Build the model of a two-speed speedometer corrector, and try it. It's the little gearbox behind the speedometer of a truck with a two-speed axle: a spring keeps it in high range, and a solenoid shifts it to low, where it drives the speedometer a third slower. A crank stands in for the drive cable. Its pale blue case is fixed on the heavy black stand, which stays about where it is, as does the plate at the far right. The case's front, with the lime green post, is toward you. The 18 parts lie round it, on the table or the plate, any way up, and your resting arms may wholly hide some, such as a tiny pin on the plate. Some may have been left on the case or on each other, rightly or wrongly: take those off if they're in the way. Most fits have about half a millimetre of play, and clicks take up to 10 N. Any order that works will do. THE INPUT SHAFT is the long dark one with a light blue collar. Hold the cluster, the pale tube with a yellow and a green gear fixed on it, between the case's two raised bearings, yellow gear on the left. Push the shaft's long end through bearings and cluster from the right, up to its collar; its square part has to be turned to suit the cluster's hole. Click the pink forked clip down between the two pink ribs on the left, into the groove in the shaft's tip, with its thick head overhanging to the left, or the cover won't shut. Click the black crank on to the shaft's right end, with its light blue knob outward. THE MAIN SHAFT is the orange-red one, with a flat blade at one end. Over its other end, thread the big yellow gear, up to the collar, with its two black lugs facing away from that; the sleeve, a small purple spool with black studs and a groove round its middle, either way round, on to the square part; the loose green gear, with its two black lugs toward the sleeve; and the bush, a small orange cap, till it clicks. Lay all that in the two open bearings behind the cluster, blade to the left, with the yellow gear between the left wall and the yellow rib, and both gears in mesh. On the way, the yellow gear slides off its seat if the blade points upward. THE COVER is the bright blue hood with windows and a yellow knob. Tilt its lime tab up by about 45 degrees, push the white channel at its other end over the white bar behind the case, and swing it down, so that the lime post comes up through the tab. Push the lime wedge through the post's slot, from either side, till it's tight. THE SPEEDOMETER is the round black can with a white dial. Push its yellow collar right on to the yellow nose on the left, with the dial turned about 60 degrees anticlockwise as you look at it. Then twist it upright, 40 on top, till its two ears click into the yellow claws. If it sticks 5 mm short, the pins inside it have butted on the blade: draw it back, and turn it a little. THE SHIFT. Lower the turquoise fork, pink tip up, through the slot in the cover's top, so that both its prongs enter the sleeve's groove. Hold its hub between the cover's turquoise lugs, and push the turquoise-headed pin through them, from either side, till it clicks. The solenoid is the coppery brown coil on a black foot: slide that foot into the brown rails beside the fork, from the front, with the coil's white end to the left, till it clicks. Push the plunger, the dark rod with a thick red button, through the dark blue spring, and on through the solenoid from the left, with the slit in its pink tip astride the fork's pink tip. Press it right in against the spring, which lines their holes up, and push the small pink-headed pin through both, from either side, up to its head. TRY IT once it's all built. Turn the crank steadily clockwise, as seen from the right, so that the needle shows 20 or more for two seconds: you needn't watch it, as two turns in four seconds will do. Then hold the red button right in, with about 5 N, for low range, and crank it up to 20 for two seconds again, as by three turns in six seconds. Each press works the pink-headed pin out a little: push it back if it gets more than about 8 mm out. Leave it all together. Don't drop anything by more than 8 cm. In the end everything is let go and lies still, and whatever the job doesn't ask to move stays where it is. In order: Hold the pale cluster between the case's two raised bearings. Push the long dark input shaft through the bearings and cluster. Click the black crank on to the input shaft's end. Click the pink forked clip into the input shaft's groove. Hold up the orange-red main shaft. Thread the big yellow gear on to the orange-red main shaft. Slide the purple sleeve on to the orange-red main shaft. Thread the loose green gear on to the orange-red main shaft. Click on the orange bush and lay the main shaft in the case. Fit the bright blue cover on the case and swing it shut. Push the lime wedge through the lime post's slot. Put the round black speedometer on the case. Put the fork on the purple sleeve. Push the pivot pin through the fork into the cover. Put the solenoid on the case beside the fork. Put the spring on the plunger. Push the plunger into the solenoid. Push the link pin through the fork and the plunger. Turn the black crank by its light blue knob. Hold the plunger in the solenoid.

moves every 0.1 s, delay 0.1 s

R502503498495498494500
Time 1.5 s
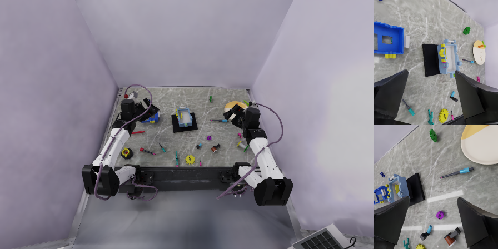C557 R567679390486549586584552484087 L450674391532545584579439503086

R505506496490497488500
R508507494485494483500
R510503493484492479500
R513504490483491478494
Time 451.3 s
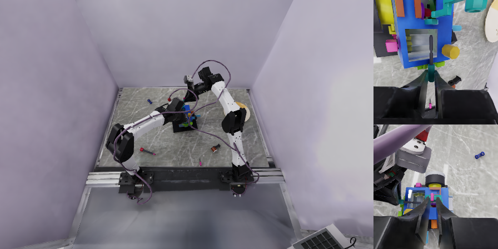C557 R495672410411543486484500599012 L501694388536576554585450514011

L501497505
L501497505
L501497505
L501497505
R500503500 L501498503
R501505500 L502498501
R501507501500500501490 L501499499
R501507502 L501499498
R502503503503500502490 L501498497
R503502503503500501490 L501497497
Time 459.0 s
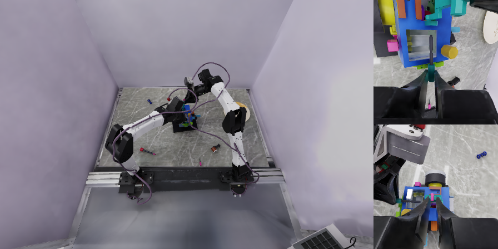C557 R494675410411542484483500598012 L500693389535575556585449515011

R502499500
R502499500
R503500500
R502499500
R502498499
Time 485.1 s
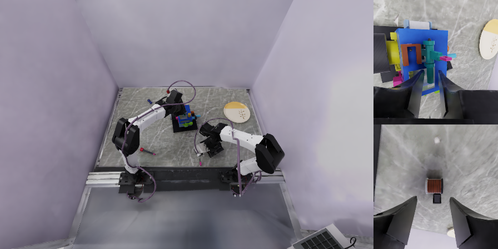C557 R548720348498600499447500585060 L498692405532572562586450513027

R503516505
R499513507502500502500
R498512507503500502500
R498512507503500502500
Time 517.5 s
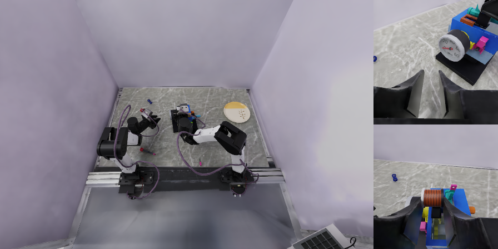C557 R487683406484499599599500516034 L454701400562508578578500438027

R497503502
R497503502
R497503502
R497503503
R497503503
R498503503
R497503504
R497503504
R497503504
R498503504
R498503504
R498503503
R497503503
R498503503
R498503503
R498503504
R493504501499497500490
R488505499499495500490
R484505497499493501490
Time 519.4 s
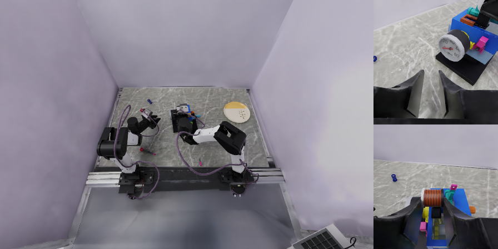C557 R487683406484499599599501516034 L454701400562508578578500438027

R482506493498492501490
R481506491498491501490
R481506491498491501490
R482506492498491501490
R482506492498491501490
R486505494499493500490
R490505496499495500490
R492504498499496500490
R494504498499496500490
R496503499499498500490
R497503499499498499490
R499502500499499499490
R500502500499500499490
R500502500
R500502500
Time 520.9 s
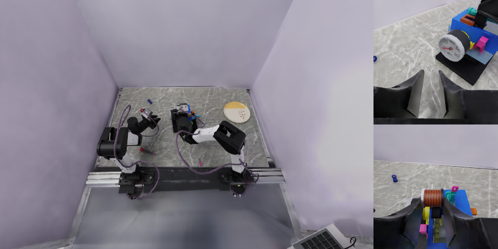C557 R487683407484499599599501516034 L454701400562508578578500438027

R500503499
R500503499
R500503499
R500502499
R500502499
R500502499
R500502499
R500502499
R500502499
R500502499
R500502499
R500502499
R500502499
R500502499
R500502499
R500502499
hold
R501502500
hold
R501502500
hold
R500502500
hold
R501502501502500499490
R500502502504500499490
R500502504505500499490
R499501507505500500490
R499501509505500500490
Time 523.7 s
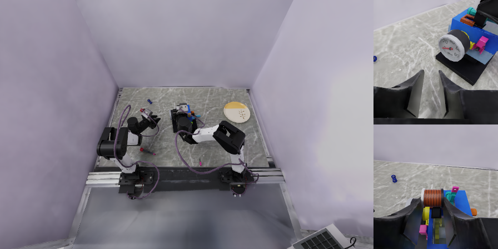C557 R486683407484497599599500516034 L454701400562508578578500438027

R499500511504500500490
R498500513504499500490
R498500514504499500490
R498500511504499500490
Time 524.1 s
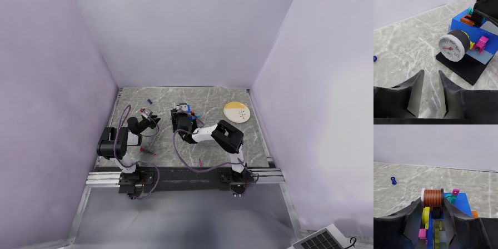C557 R486683409484496599599500516034 L454701400562508578578500438027

R499500508503500500490
R499500505
R499500505
R499500505
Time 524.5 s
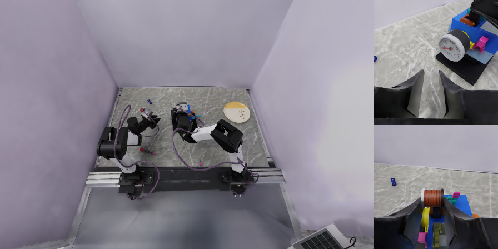C557 R486683410484495599599500516034 L454701400562508578578500438027

R499500505
R499500505
R500500504
R500500504
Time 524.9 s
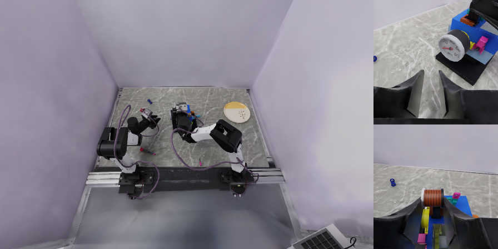C557 R486683411484494599599499516034 L454701400562508578578500438027

R500500503
R500500503
R500500502
hold
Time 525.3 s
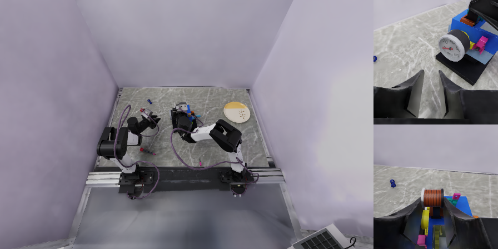C557 R486683411484493599599500516034 L454701400562508578578500438027

R501489501503500503490
R503478501505501507490
R503478501505501507517
R503479501505501507517
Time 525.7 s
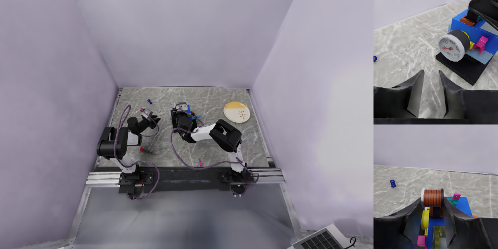C557 R486683411484493599599500516034 L454701400562508578578500438027

R503479500505501507516
R502480499504501506500
R500482497504501505500
R500482497504501505500
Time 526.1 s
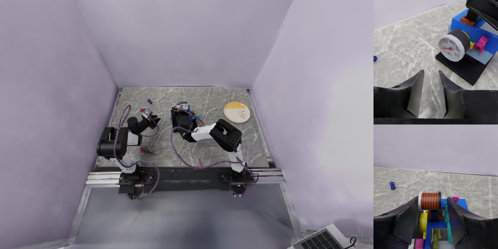C557 R486682412485492598599501516050 L454701400562508578578500438027

R500483497503501505500
R501481491503501504500
R502480485501501502500
R504477481
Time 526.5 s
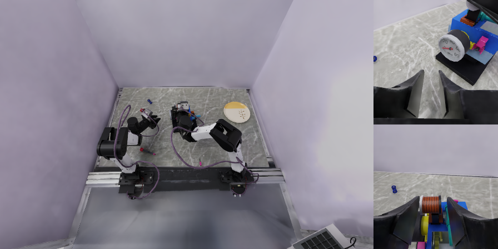C557 R486679412486489598599504515050 L454701400562508578578500438027

R505474477
R507476476
R510483478
R510493477496501496500
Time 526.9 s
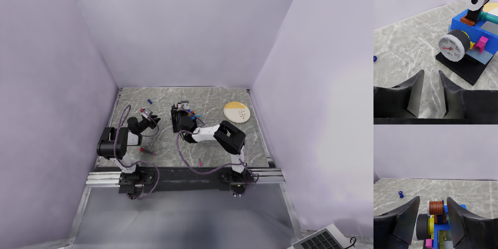C557 R486670406486485598598508516050 L454701400562508578578500438027

R511499475493501495500
R511518477489500495460
R511535480486500495460
R510537487488500496460
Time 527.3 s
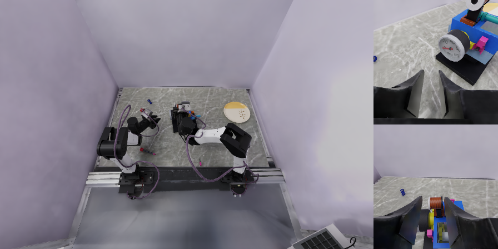C557 R488669401485490598598507516012 L454701400562508578578500438027

R508544495487501494488
R506540499488500495495
R505538501489500495500
R505539502489500495500
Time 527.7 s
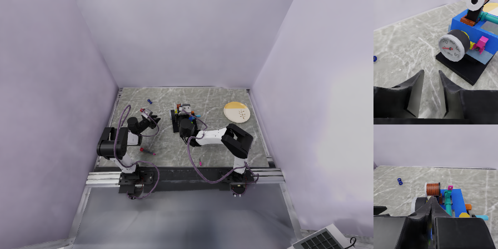C557 R489677400484499599599506516000 L454701400562508578578500438027

R504536502491500495500
R504534505491500494500
R503531507492499494500
R502527507493499495500
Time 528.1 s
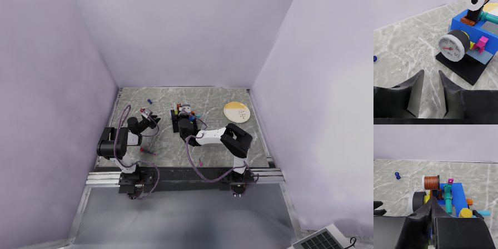C557 R489682401484504599599504515000 L454701400562508578578500438027

R500522508494499496500
R499519508495499496500
R498517508495499496500
R499516507495500497500
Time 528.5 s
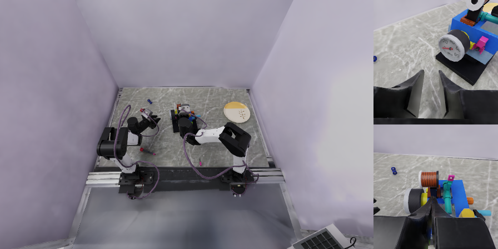C557 R489686403484507598599502516000 L454701400562508578578500438027

R500515504496500497500
R501514502496500498500
R502513501496500498500
R502512501497500498500
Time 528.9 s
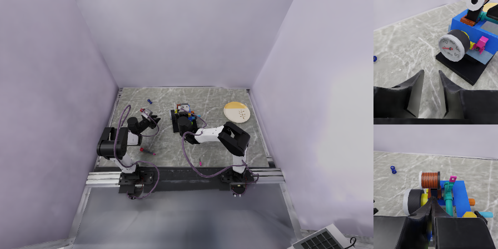C557 R488686404483508598599501517000 L454701400562508578578500438027

R502512501497500498500
R502510501497501498500
R502508500
R501504500
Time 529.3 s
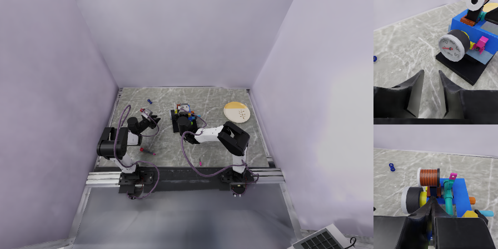C557 R489689404484511598599500516000 L454701400562508578578500438027

R501500500
hold
R500498500
R500497500
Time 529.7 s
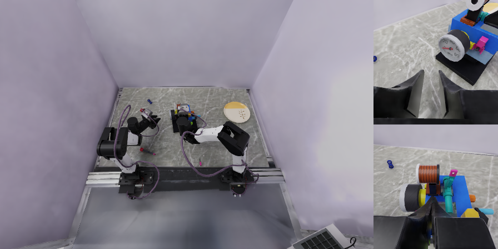C557 R489690404484512598599500516000 L454701400562508578578500438027

R500497500
R499498500
R500498500
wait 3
R500499503
R500499505
R500498507502500500500
R499499509
R498501508
R498500508
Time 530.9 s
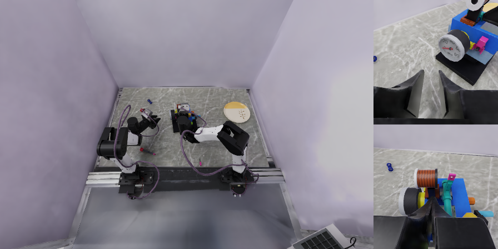C557 R489690406485511598599500515000 L454701400562508578578500438027

R498498508
R498498508
R499497508502500500500
R501495508502500501500
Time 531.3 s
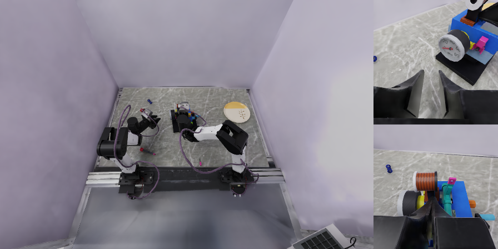C557 R489689408485511598599501515000 L454701400562508578578500438027

R503493509503501502500
R504490511503501503500
R504490511503501503500
R504491510503501503500
R504491510503501503500
R504491510503501503500
R504491510503501503500
R504491510503501503500
R504491510503501503500
R504491510503501503500
R502493504502500502500
R500496499502499501500
R499498494501499500500
R497501489500498499500
R498501489 L498501504495494498500
R499501491 L497502509491489496500
R500501492 L494502515486484495500
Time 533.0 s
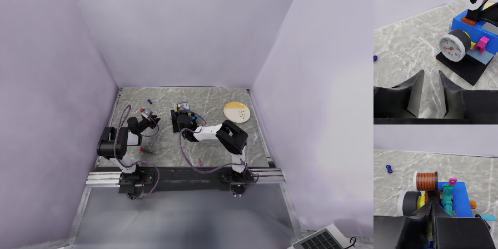C557 R488689408485511598599501515000 L453702400559510580580497441027

R501501493 L494499519485481494500
R501500493 L491496526484479494519
R501500493 L489497527484477495519
R501499494 L487500529483476495514
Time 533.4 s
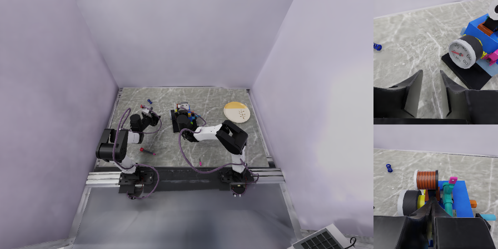C557 R489691407485512598599500515000 L452702406546518587589487456045

R500495496 L485502529483475496500
R500492498 L484501530483475496500
R500491500 L483503531484475497500
R500494500 L483508532483474498500
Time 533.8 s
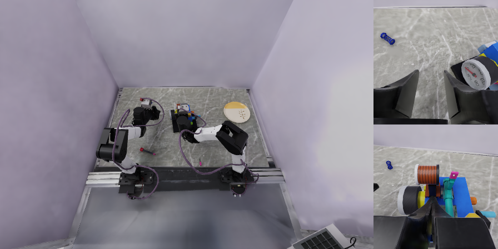C557 R489690406484511598599500516000 L448698416527527593596480478046

L483514532482474499500
L482517532482474499500
R500502500 L481516532484473500500
R500502500 L480516531485473501500
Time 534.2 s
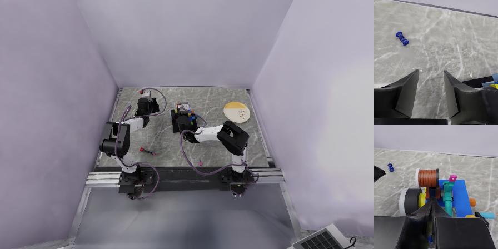C557 R489689406484511598599500516000 L444700427505539592597477504046

R500502500 L481516531486473503500
R500502500 L481518530487473504500
R500502500 L480518529488472505500
R500502500 L479521526490472506500
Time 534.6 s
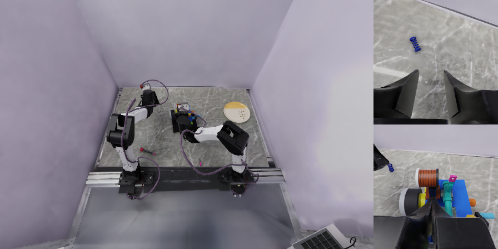C557 R489689406484511598599500516000 L438703440480548586593482532046

R500502500 L479523524490472508500
L484519513493479507500
R500502500 L485519510494481507500
L486518506495483507500
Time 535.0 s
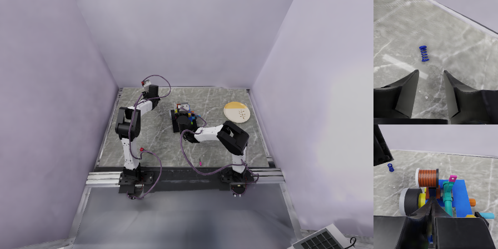C557 R489689406484511598599500516000 L434708446463551578587489548046

L488514512496483507500
L491512509497486506500
L493514504497490505500
L494513500497493504500
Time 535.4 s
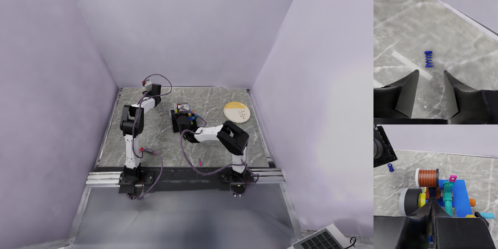C557 R489689406484511598599500516000 L431711450452550572581494559046

L494511501498494503500
L495511503499495503500
L495511503499495503500
L495511504499495503500
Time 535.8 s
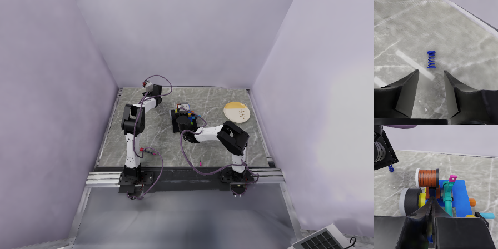C557 R489689406484511598599500516000 L430714450449551569579496561046

L495509505499495503500
L496505504500496502500
L497503501500497502500
L497502500499497502500
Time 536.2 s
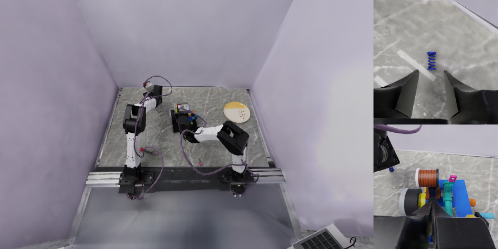C557 R489689406484511598599500516000 L430715451447550568578497563046

L497502500499497501500
L497502500
L498503500
L498504499
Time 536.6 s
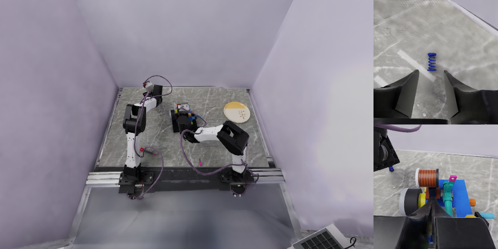C557 R489689406484511598599500516000 L429715452446550568577497564046

L499504498
L500502499
hold
hold
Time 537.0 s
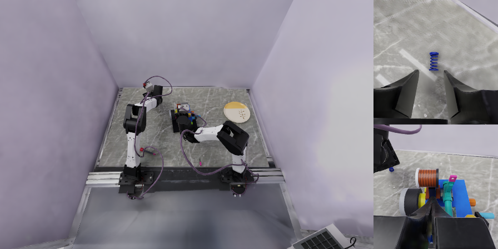C557 R489689406484511598599500516000 L429716451445550566576499565046

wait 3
L499508503
L498515506
L496519508501501500500
L497516507
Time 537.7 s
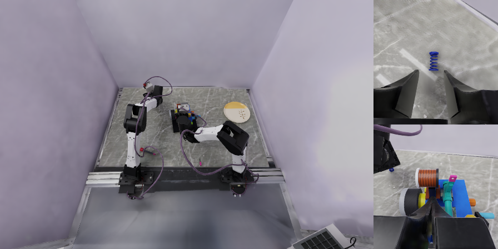C557 R489689406484511598599500516000 L429720451444551566576500565046

L497510508
L497506508503502500500
L496508507
L495511506
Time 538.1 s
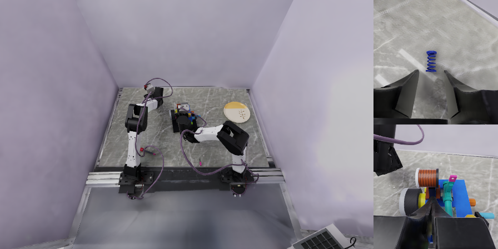C557 R489689406484511598599500516000 L429722453445550567576498565046

L494511505
L494511504
L495511504
L496508504
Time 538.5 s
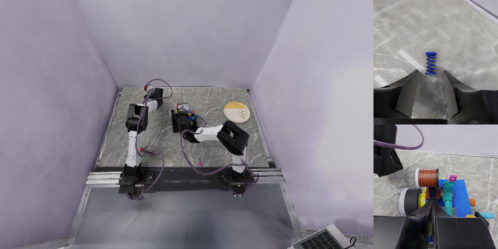C557 R489689406484511598599500516000 L428725454444549567576498565046

L497507504
L497504503
L497502503
L498502503
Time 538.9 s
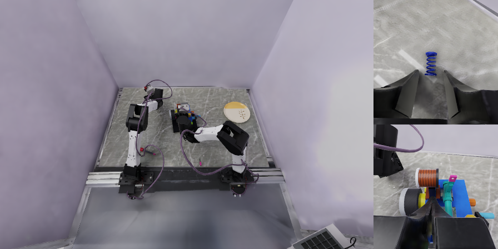C557 R489689406484511598599500516000 L428726454444549567576498565046

L498502503
L498502502
L499503501
L500504499
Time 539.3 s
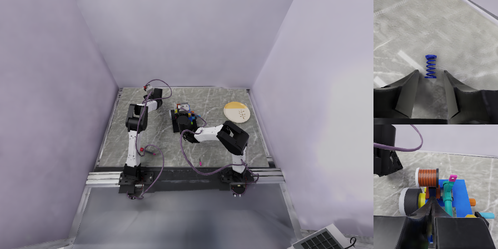C557 R489689406484511598599500516000 L427725455445549568577497564046

L501504498
L501505497
L500505497
L500505496
